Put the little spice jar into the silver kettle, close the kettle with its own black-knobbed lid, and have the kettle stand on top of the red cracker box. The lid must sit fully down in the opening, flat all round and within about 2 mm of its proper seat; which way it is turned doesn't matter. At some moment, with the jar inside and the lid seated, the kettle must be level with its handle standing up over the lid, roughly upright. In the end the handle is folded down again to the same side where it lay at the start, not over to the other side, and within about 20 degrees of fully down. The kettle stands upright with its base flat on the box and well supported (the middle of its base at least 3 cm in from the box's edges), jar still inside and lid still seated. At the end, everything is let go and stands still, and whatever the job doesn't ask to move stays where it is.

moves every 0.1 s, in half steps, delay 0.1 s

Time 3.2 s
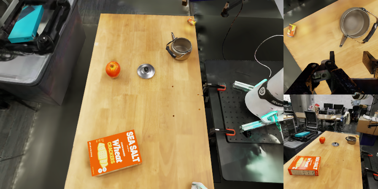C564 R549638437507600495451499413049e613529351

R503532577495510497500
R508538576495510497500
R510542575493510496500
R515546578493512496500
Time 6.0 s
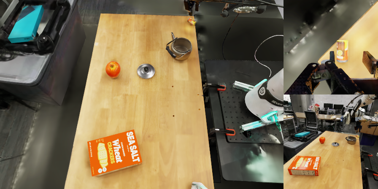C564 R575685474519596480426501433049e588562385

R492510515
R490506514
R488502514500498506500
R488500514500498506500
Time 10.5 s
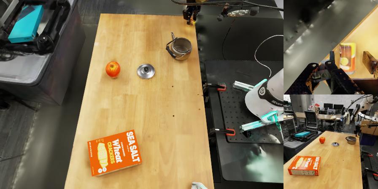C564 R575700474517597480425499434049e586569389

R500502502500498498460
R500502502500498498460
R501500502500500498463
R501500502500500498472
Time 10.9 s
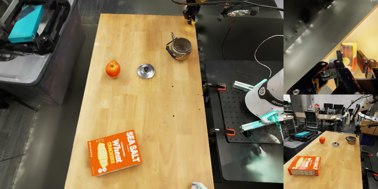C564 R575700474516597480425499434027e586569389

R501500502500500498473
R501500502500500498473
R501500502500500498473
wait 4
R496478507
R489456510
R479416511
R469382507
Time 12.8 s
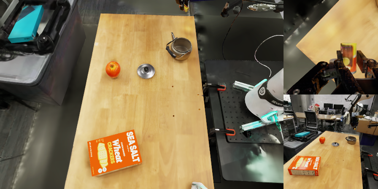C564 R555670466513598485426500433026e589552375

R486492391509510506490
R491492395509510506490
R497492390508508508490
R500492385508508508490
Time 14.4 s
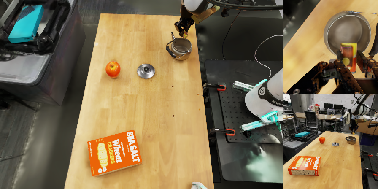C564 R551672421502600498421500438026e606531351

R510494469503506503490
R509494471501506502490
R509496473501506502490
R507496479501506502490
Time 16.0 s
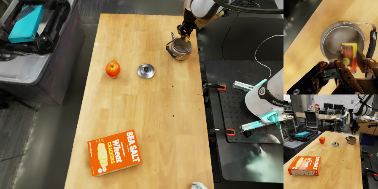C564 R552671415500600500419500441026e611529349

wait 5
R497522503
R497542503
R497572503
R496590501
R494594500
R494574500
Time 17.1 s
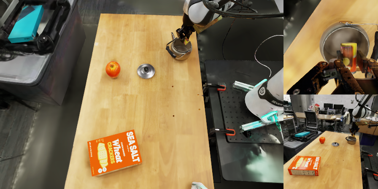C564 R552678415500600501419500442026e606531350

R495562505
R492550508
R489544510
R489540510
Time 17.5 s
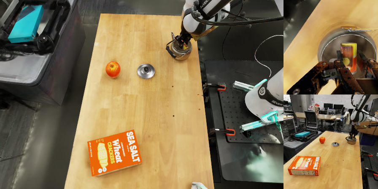C564 R553686415501600501419502442026e598535353

R490538508
R490534508
R490532506
R490532506
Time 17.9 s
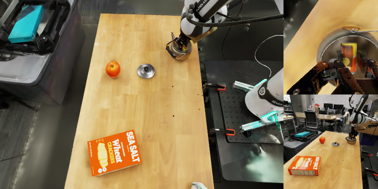C564 R553690415501600501419502442026e595537354

R490532506
R492526506
R492522506
R492516506
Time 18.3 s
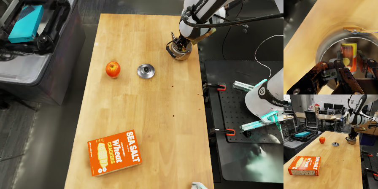C564 R552693415501600501419502442026e593538355

R491512504
R491510504
R491510504
R493510504
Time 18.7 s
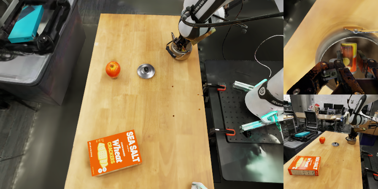C564 R552693415501600501419501441026e592539356

R497510503
R498506501
hold
hold
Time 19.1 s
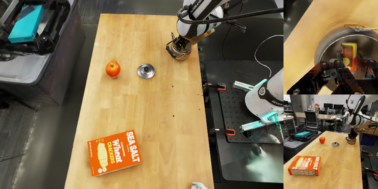C564 R552695416500600500419500441026e592540357

R499496498
R500496498
R500496498
R503496497
R503498497
R503498497
R503498497
R503498497
R503498497500500500515
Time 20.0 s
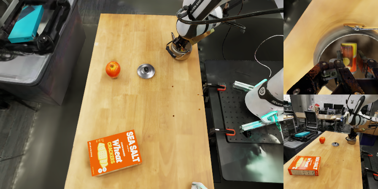C564 R551695416500600500419500441026e591540357

R503498497500500500515
R503498497500500500515
R503498497500500500508
R503498497
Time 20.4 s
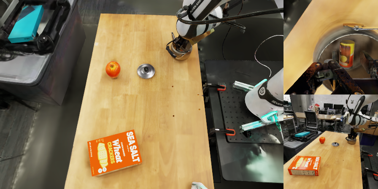C564 R551695416500600500419500441041e591540357

R500496498
R500496498
R500496498
R500496498
R500496498
hold
R500464498
R500432498
R495390495
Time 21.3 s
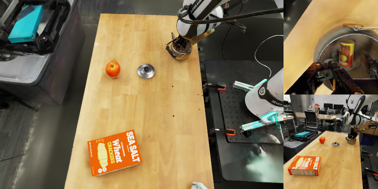C564 R551693416500600500420500441041e593539356

R491358485
R469380467498506500500
R451414450498506500500
R438454441499508498500
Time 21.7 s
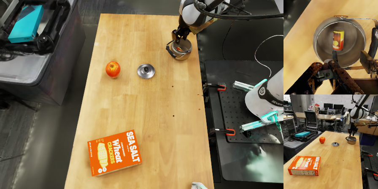C564 R547677415498600500420499440041e603532351

R455486458500506494500
R452504463500506492500
R444508467502506492500
R428508465502506492500
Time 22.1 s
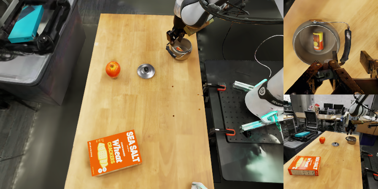C564 R539672406497600499419496441041e606530347

R438510474502506492500
R433514473502506492500
R428516474502506492500
R418518467502508492500
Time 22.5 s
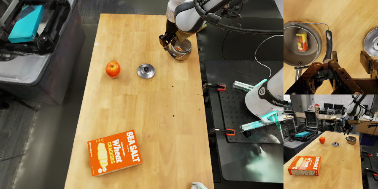C564 R530672399496600499419496442041e603531345

R430518476502506492500
R427520471502508492500
R423524470500508492500
R420524467500508492500
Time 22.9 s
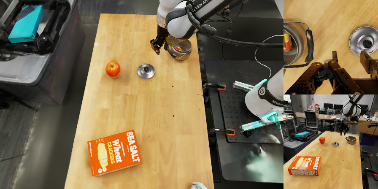C564 R520672393497600499418497443041e599533344

R428524474500508494500
R439536479500508494500
R452544486500508494500
R461550492500508494500
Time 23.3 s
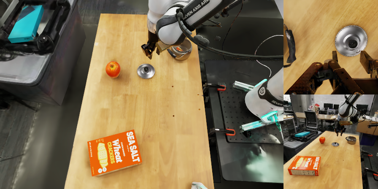C564 R512674388497600499418497443041e593535343

R464548495501508494500
R468544496501506496500
R468538498501506496500
R469534499500506498500
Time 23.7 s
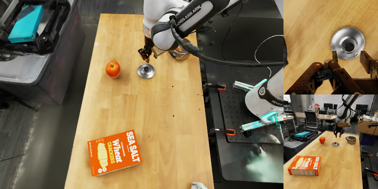C564 R509678386499600499417499444041e589538342

R469534500502506499500
R471534499502506499500
R471534499502508499500
R473530501502508499500
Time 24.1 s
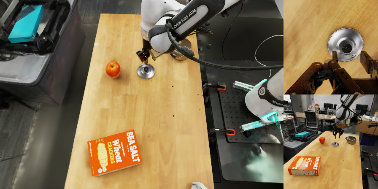C564 R507680385500600499417499444041e587539342

R476526504502506499500
R478522507
R480520505
R482518506
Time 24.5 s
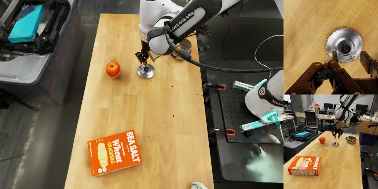C564 R506681385500600499417499445041e585540342

R482518506
R484518504
R489514503
R493510502
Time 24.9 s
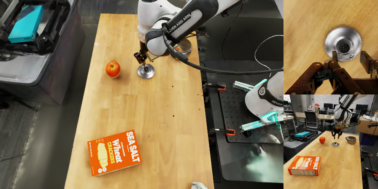C564 R505683385500600500416500446041e584541342

R497502503
hold
R502494500
R504494501
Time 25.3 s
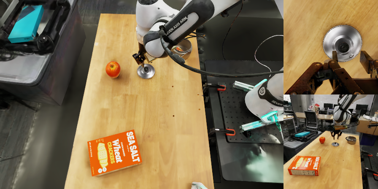C564 R504684385501600500415501447041e582543342

R506494500
R506494500
R504494499
R505494497
R505494497
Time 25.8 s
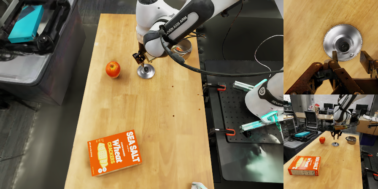C564 R504684386500600500415500447041e582543343

R505496497
R505496497
R507498496
R507500496
R505500497
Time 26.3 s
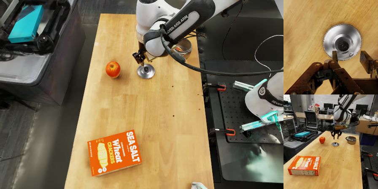C564 R504683386500600500415500447041e582542343

hold
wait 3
R500522502
R498540501
R497540503
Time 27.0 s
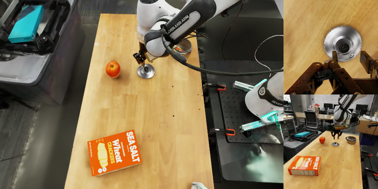C564 R505684385500600500415500447041e583542343

R492552506
R490554508
R487554509
R487552511
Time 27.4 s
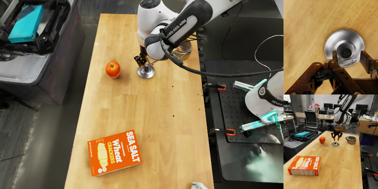C564 R506688384501600499415500447041e581544343

R485546511
R483540512
R481536512
R481536512
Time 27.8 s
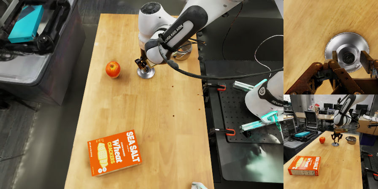C564 R506693384501600499415501447041e578546344

R481536512
R481532512
R481526512
R481520512
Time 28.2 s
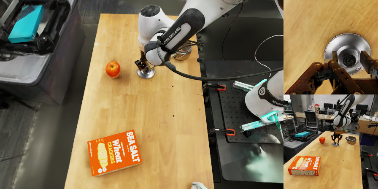C564 R506695384501600499415501447041e577547344

R483518512
R483516512
R485516511
R490512508
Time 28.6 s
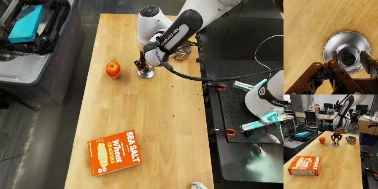C564 R505696385501600499415500447041e576549345

R493508502
hold
hold
R502494499
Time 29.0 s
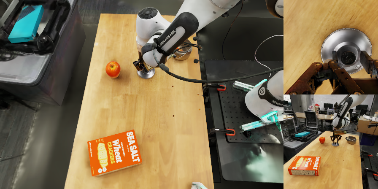C564 R503698386500600500416500446041e574550345

R502494499
R504496499
R504496499
R504496499
R504496499
R504496499
R504496499
R504496499500500502460
R504496499500500502460
R504496499500500500462
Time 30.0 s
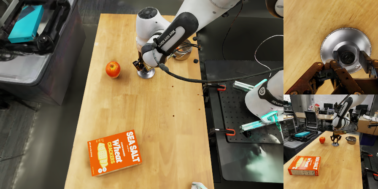C564 R503698386500600500415500447033e574550345

R505496497498500500471
R503498497498500500475
R503498497500500500475
R500500498500500500475
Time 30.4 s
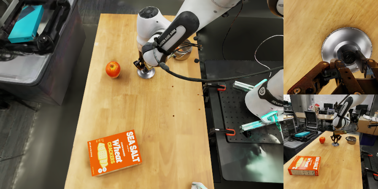C564 R504698386500600500415500447024e574550345

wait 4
R498476500
R498452501
R500410500500502498490
R506374500501502494490
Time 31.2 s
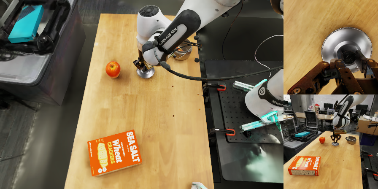C564 R503695386498600500416498446024e576548345

R526354511504504491490
R543346517507506489490
R569380530507508489490
R587416538507508489490
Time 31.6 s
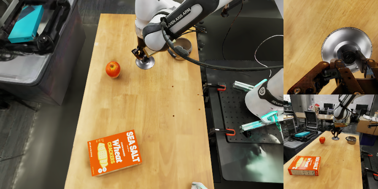C564 R502678387499600500416499446024e585541343

R594448544507508489490
R599476550507508489490
R596488551507508489490
R596494553507506489490
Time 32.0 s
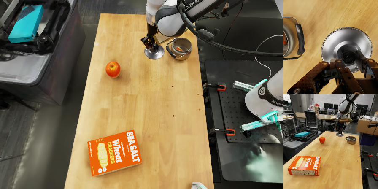C564 R514667394501600502415502448024e597534343

R593496556509506490490
R593494558508506492490
R588494559508504494490
R588494561510504494490
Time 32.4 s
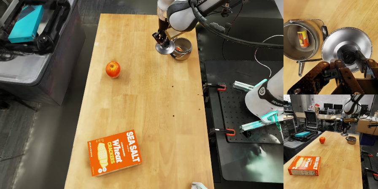C564 R528667401506600503413506451024e602531345

R585494563509502496490
R580494559509502496490
R561494546507500498490
R550496539507500498490
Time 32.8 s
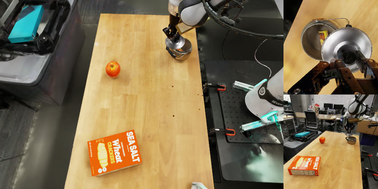C564 R540667409508600505412509453024e607530346

R541498535507498498490
R537500534507498498490
R535502534507498498490
R531502533507498498490
